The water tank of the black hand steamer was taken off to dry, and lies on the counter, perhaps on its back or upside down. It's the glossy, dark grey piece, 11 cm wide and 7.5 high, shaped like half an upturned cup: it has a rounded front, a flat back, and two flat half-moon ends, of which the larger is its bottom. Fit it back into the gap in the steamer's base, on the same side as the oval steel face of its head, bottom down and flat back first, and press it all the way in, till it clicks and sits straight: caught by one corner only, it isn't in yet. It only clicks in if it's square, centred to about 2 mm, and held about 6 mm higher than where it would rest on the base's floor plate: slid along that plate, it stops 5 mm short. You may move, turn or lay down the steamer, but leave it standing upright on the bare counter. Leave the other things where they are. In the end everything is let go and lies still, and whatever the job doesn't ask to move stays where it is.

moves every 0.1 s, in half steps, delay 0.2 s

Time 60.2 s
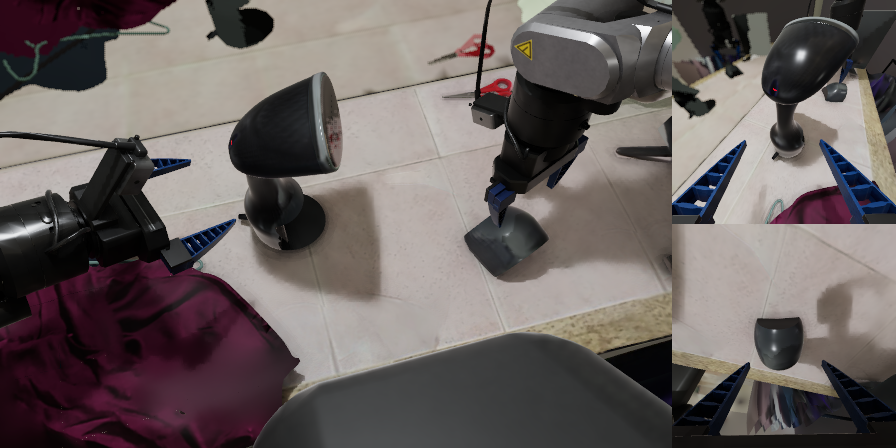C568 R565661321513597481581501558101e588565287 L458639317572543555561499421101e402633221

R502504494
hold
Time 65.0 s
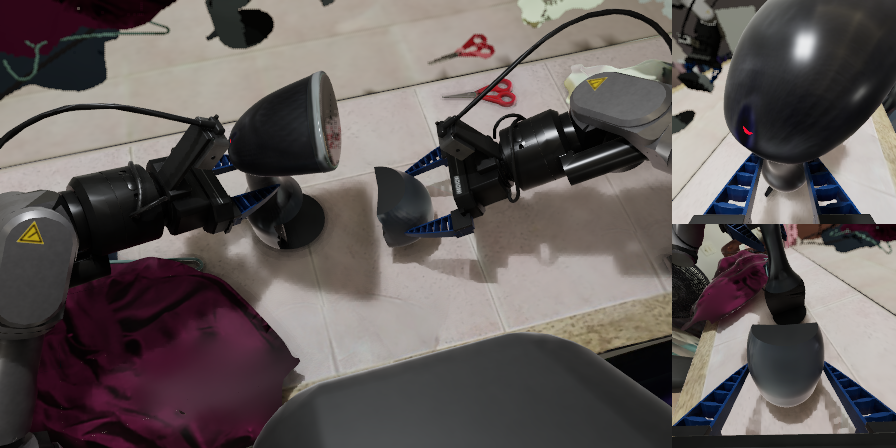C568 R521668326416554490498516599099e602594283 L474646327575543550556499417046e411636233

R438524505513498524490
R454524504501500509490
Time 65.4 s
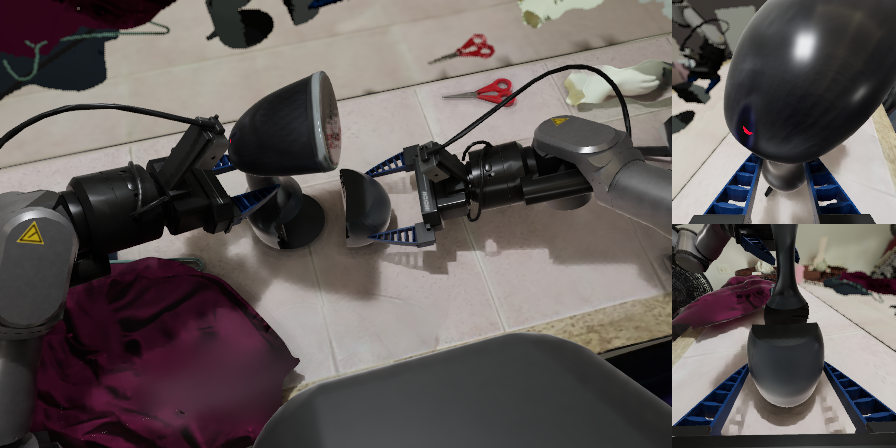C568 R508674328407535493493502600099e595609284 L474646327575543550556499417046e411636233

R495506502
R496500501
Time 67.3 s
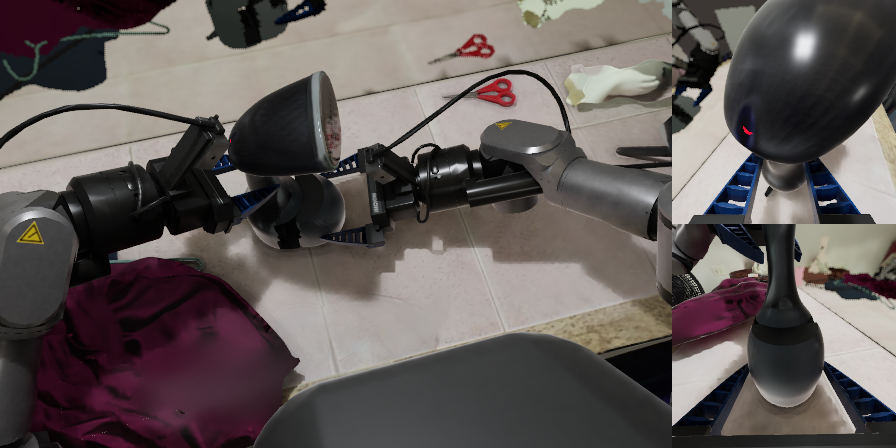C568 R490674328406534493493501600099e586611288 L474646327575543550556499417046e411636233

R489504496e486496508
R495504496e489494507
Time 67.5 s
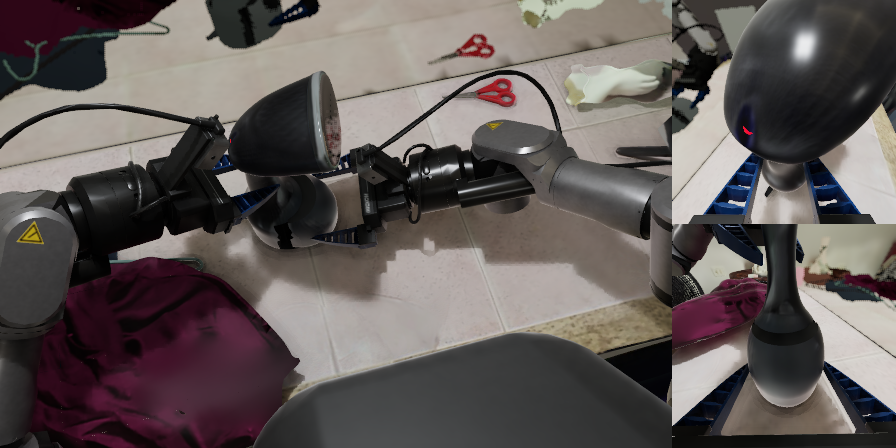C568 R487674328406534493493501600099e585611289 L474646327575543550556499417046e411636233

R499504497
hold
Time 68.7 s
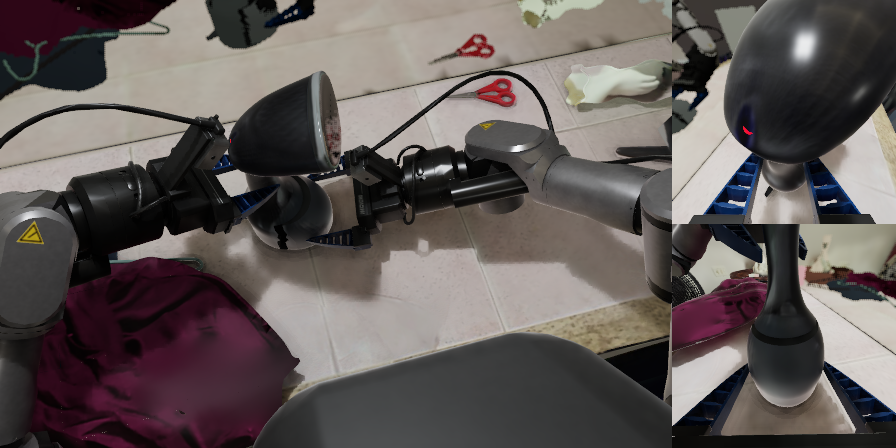C568 R485675327406534492492502600099e583611290 L474646327575543550556499417046e411636233

R494500498
R493498495
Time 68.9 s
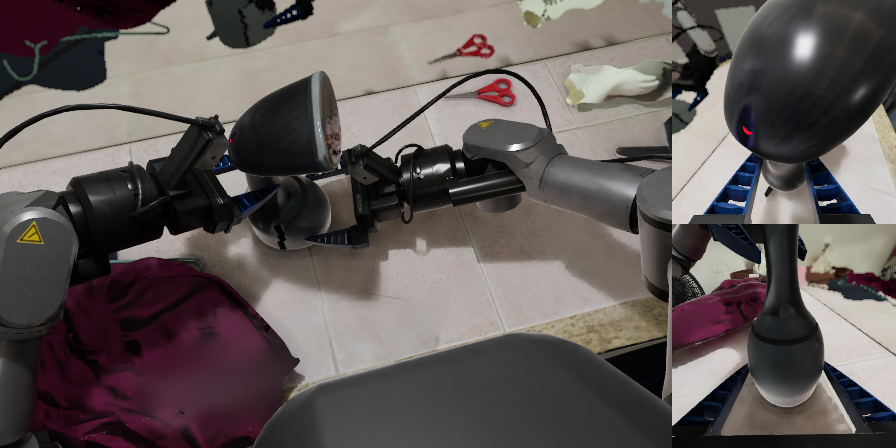C568 R485675327406534492492502600099e582611290 L474646327575543550556499417046e411636233

R494496493
R492496493
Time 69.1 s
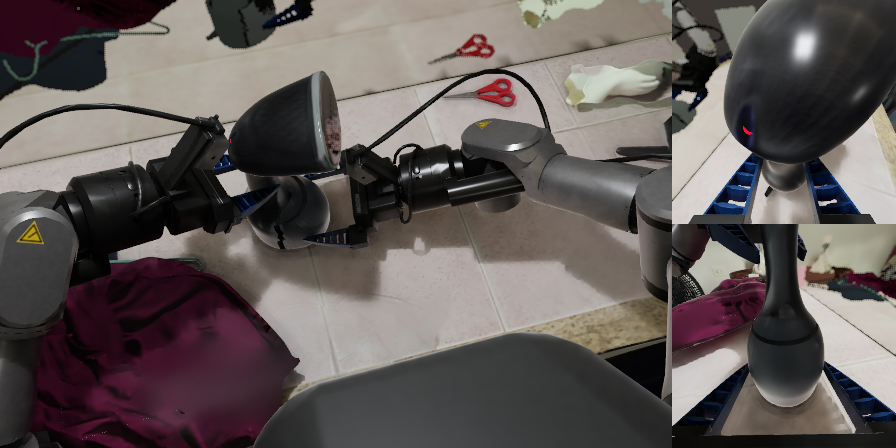C568 R484675327406534492492502600099e582611290 L474646327575543550556499417046e411636233

R490494492
R488494493
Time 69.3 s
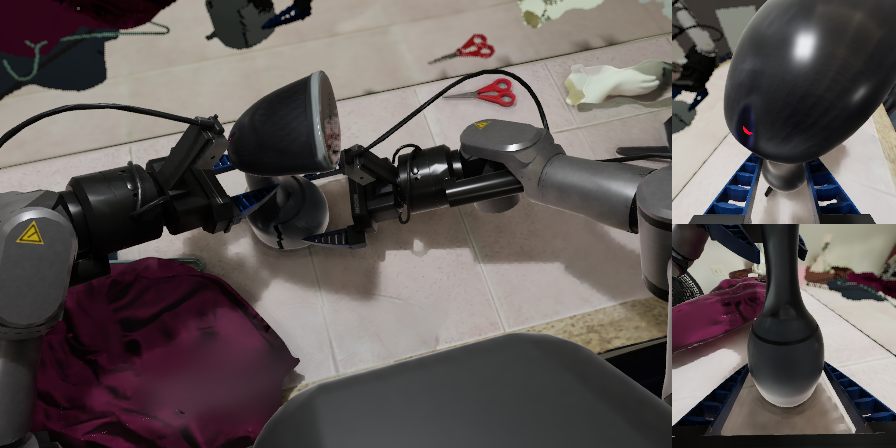C568 R484675327407535492492502600099e582610290 L474646327575543550556499417046e411636233

R486496493
R484496490
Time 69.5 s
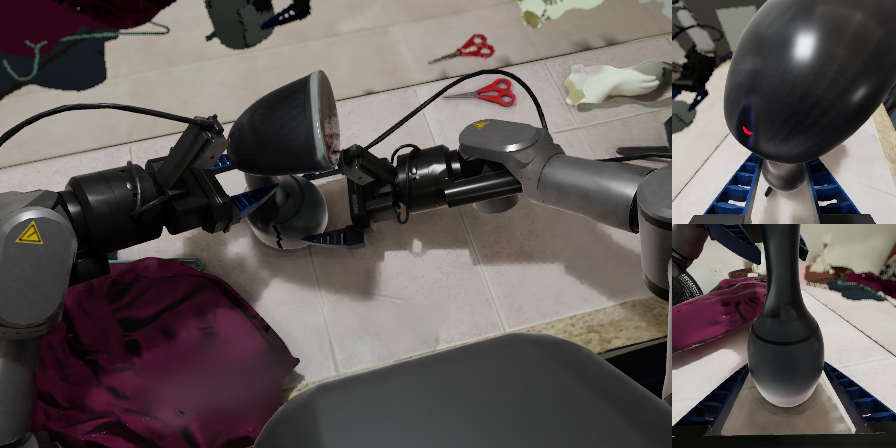C568 R483675327407535493493502600099e582610290 L474646328575543550556499417046e411636233

R483494489
R484494490 L503502499
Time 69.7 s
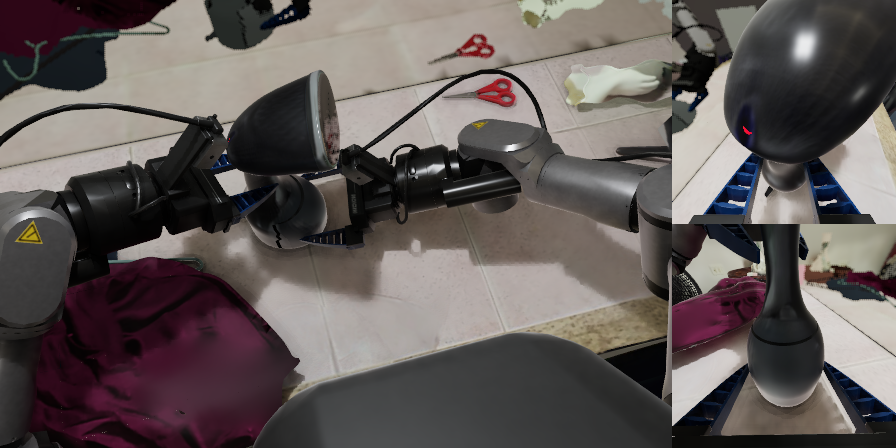C568 R483675328407535493493501600099e582610290 L474646328575543550556499417046e411636233

R487494489 L505502498
R491494490 L505502498
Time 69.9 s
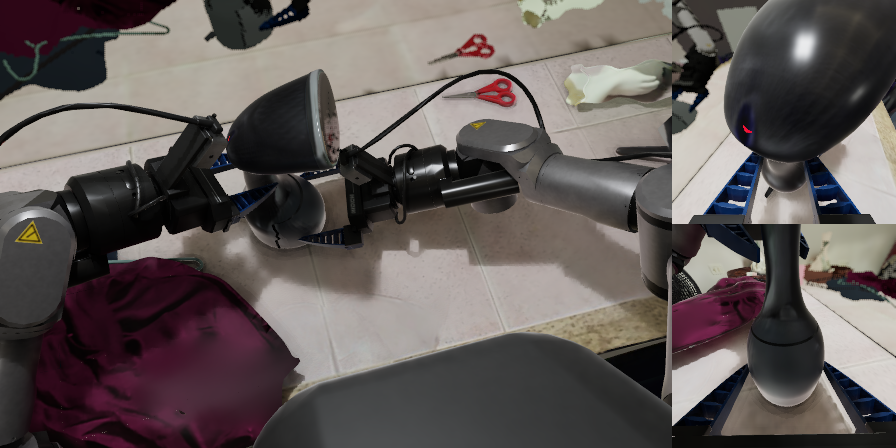C568 R483675328407536493493501600099e582610290 L474646328575543550556499417046e411636233

R493494491 L503502497
R493494491 L503502497
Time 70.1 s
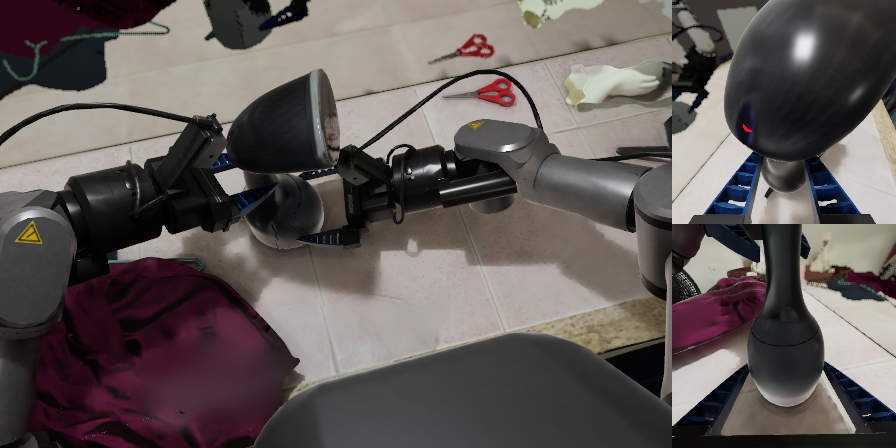C568 R482675328407536493493501600099e581610290 L473646328575543551556499417046e411636233

R495494492
R495494492
R495494492
R494496493
R494496493
R496496494
R496496494
R494496493
R494496493
R496496494
R496496494
R497498497500500500514 L500502500500500500515
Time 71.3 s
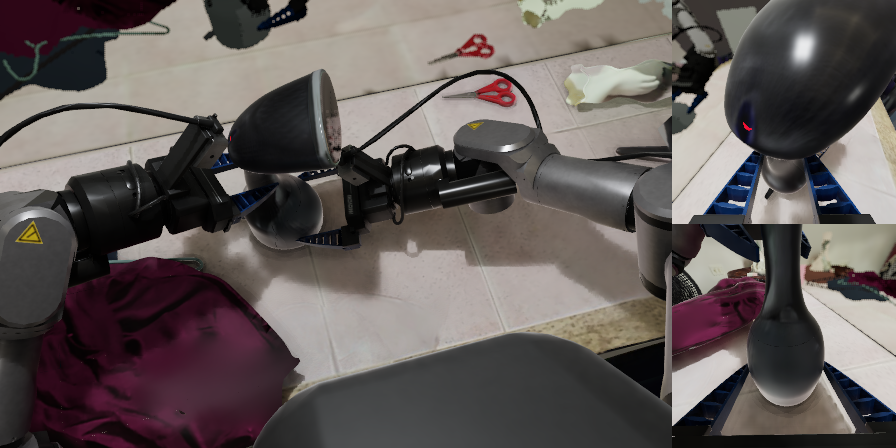C568 R482675327407535493493502600099e581610290 L474646328575543550556499417046e411636233

R500502500 L500500500500500500515
R502502501 L500500500500500500534
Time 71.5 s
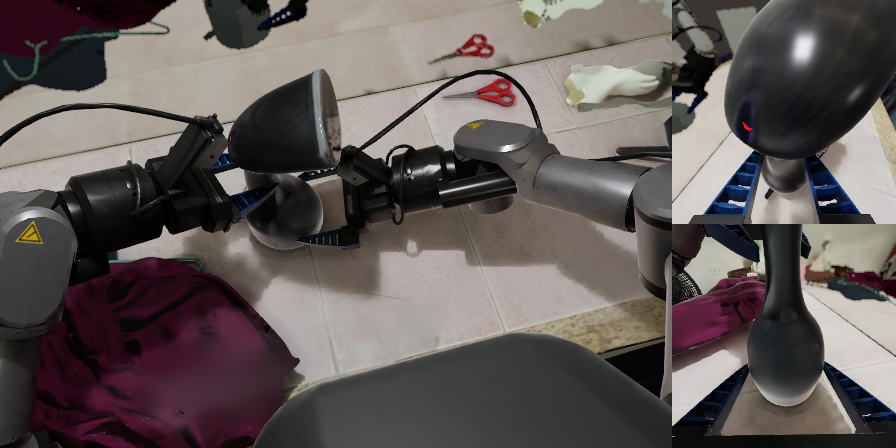C568 R482675327407535493493502600099e581610290 L474646328575543550556499417046e411636233

R512506509 L495496502502498501523
R528502510 L491494501502498501527
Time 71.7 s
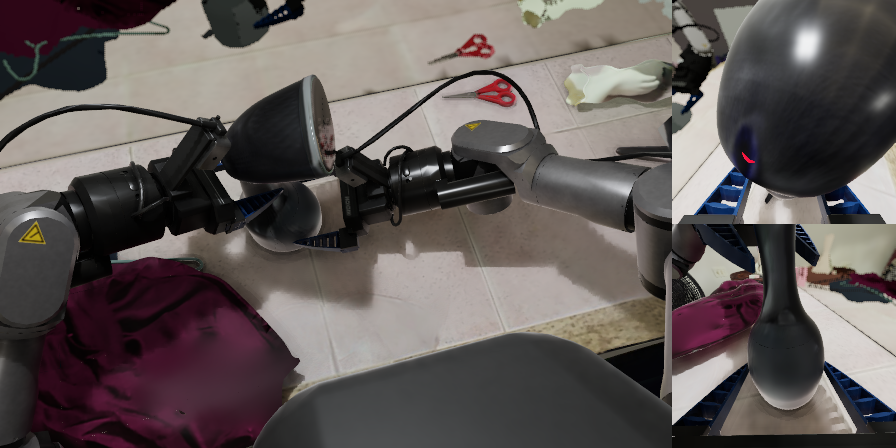C568 R481674326406534491491502600100e581610291 L475647327575543550555499417063e411636233

R540496513 L487494500500498500516
R556492516 L476486489500498500509
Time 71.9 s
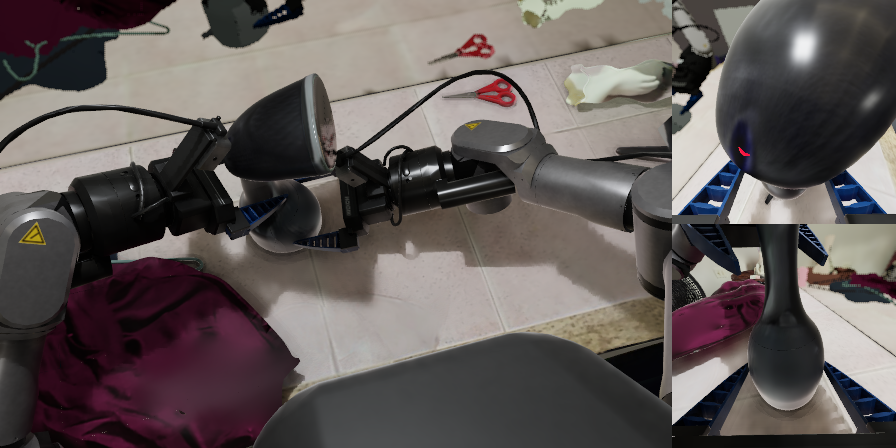C568 R481673326406534491491502600100e582610290 L475647327575543550555499417082e411636233

R563488515 L465480479
R561492514 L459476479
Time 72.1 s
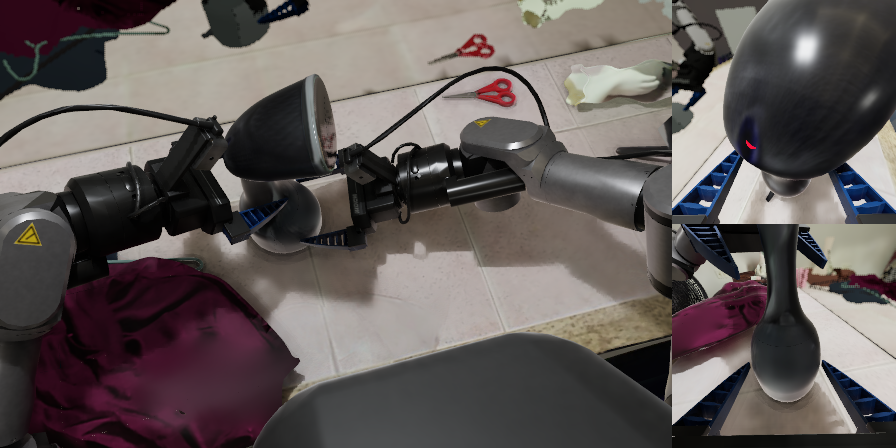C568 R484672326406534491491502600100e584609290 L473646327575543550556499417094e410635232

R553496513 L459478479
R539504510 L471484485
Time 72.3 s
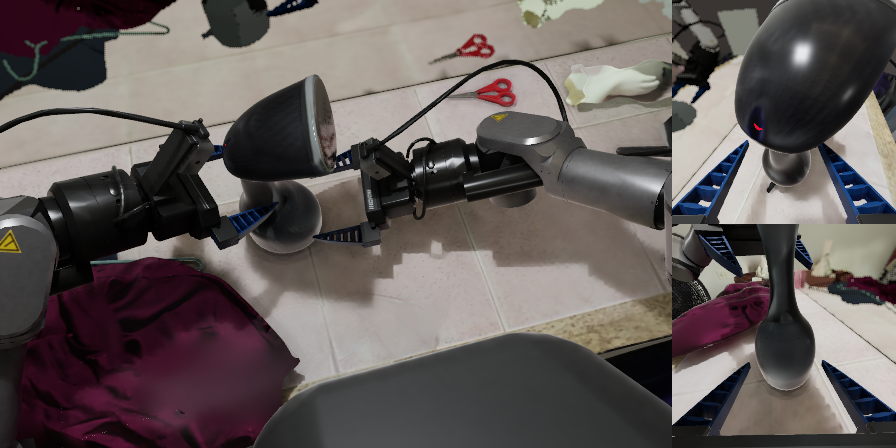C568 R489669327406534491491502600100e587607289 L470644324575543550556499417094e408635230

R528508510 L480490491
R519510507 L491494497
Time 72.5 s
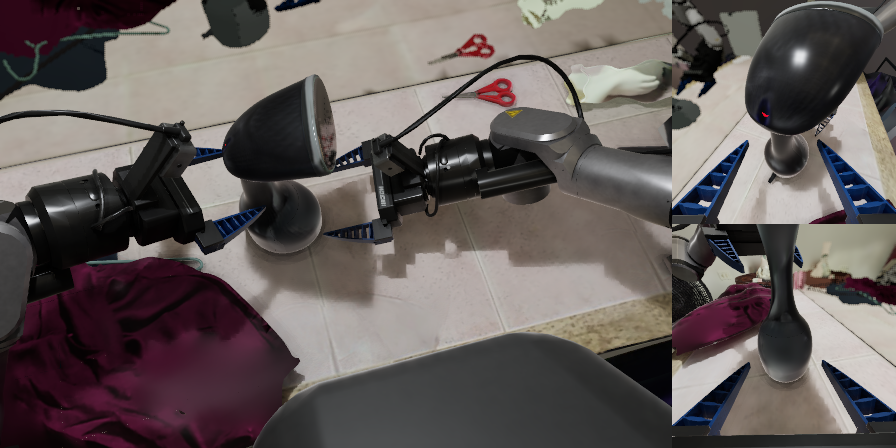C568 R493668327406533491491502600100e589605289 L466642322575543550556499417094e406634228

R514512507 L494496500
R512512507 Le492492497
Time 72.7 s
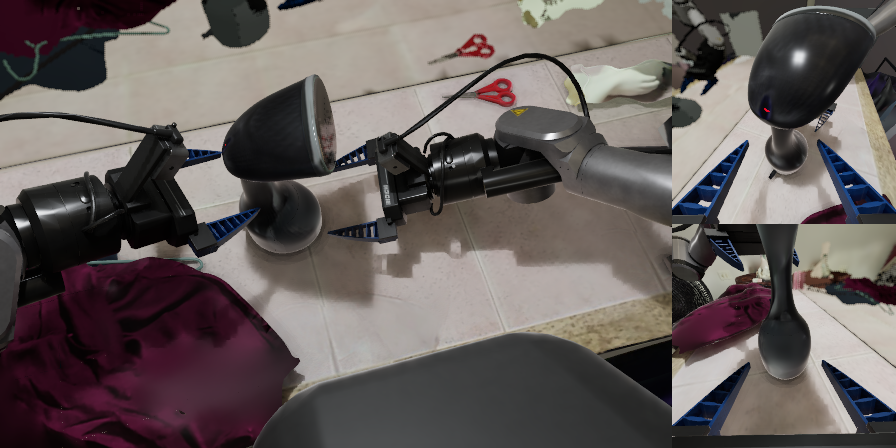C568 R494668327406533491491502600100e590605288 L465641321575543550556499417094e406634228

R514512507
R514512507
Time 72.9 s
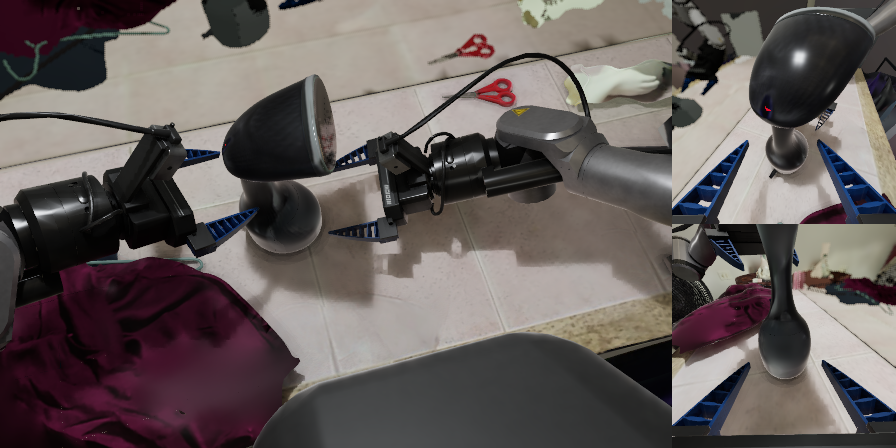C568 R494668327406533491491502600100e590605288 L465641321575543550556499417094e405633227

R511510506
R505506504
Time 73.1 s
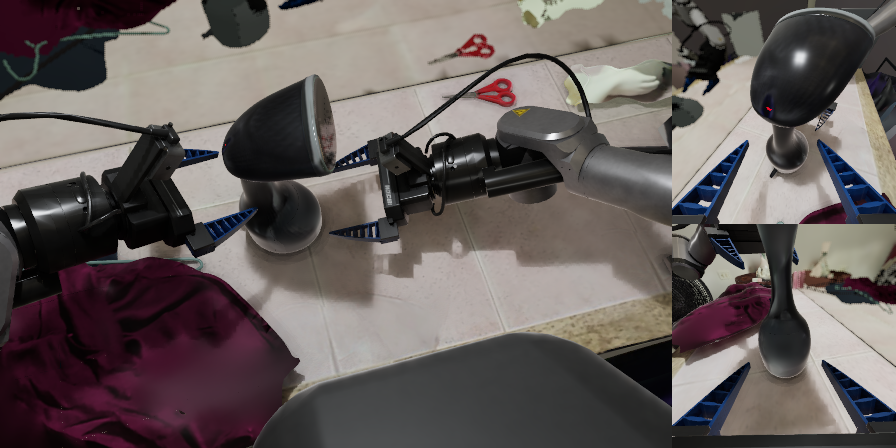C568 R495668327406534491491502600100e590605288 L465641321575543551556499417094e405633227

R503502503
hold
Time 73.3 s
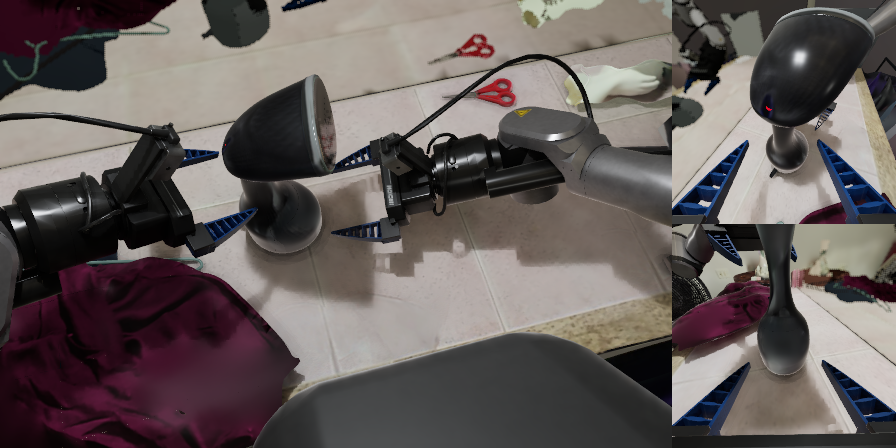C568 R495669328407535492492502600100e590605288 L465641321575543550556499417094e405633227

hold
hold
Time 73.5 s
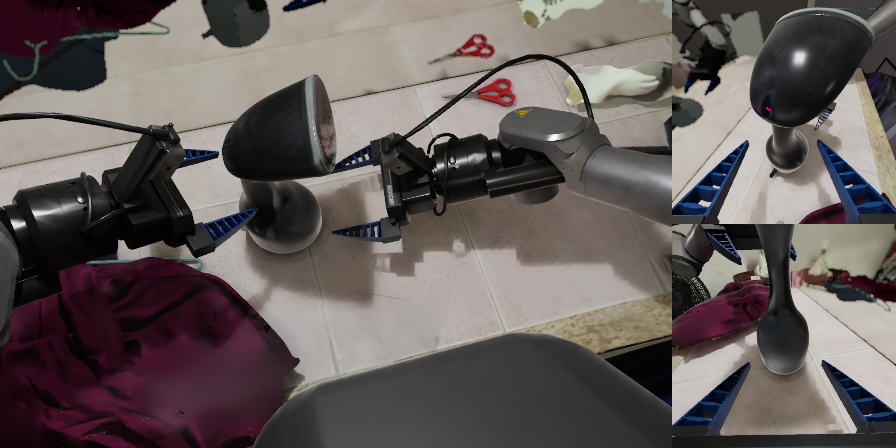C568 R495669328407535492492502600100e590605288 L465641321575543550556499417094e405633227

hold
hold
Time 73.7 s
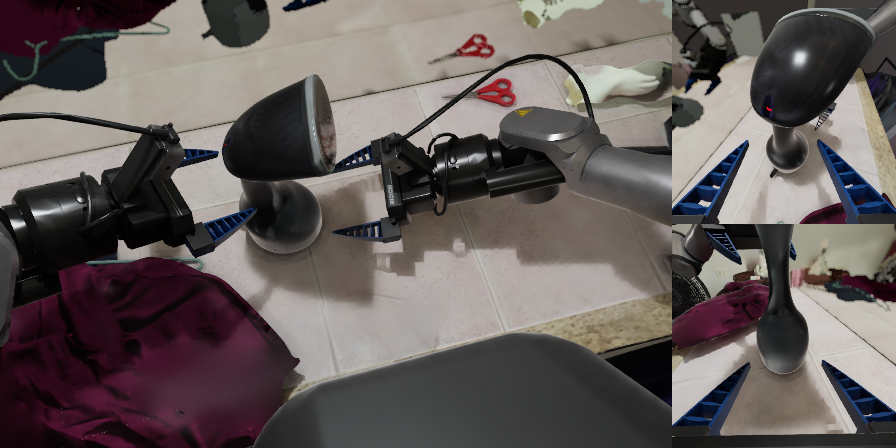C568 R496669328407535492492502600100e590605288 L465641321575543551556499417094e405633227

hold
hold
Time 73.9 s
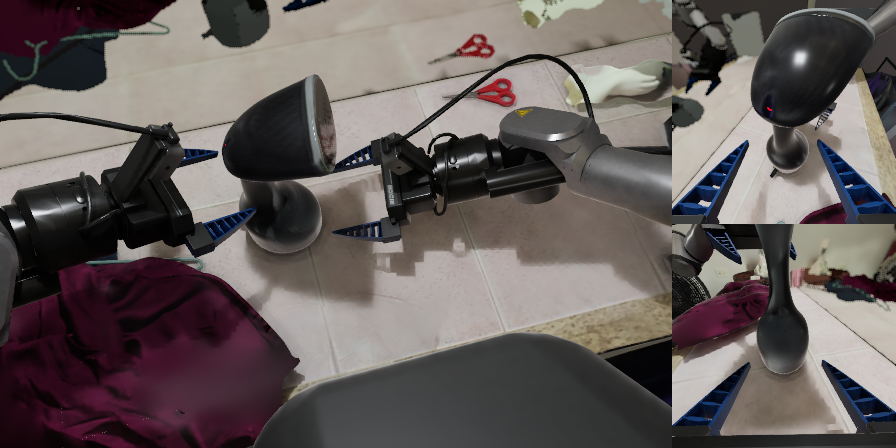C568 R496669328407535492492502600100e590605288 L465641321575543551556499417094e405633227

hold
hold
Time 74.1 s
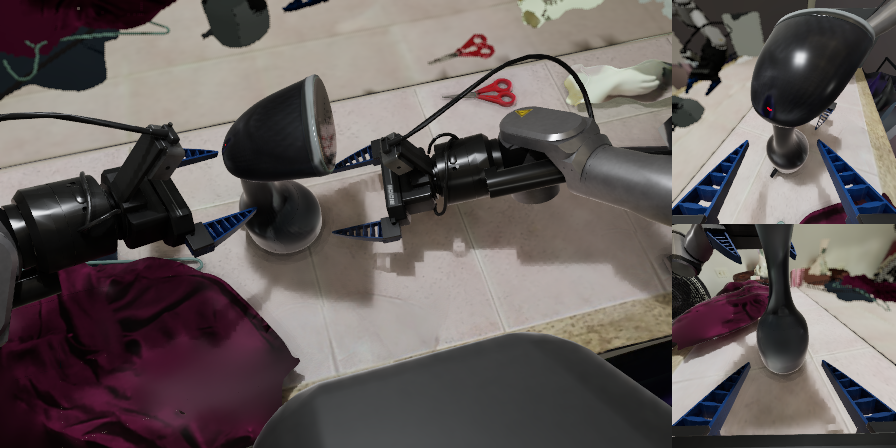C568 R496669328407535492492502600100e591605288 L465641321575543551556499417094e405633227

hold
hold
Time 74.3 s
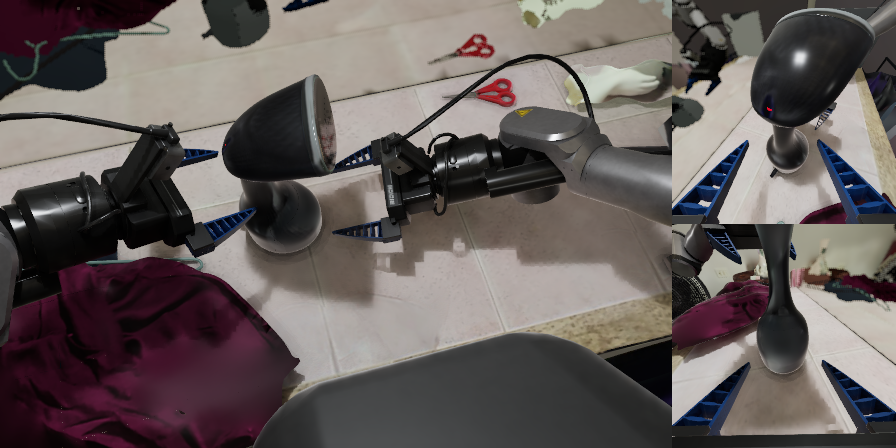C568 R496669328407535492492502600100e591605288 L465641321575543551556499417094e405633227

hold
hold
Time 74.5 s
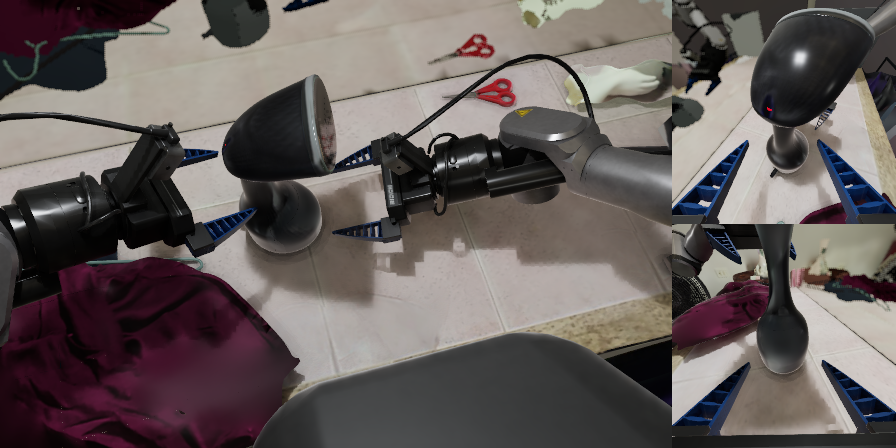C568 R496669328407535492492502600100e591605288 L465641321575543551556499417094e405633227

hold
hold
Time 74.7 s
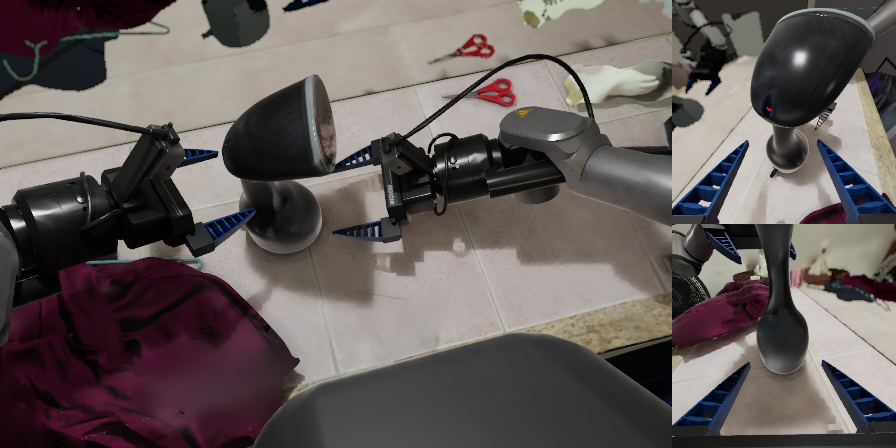C568 R496669328407535492492502600100e591605288 L465641321575543551556499417094e405633227

done
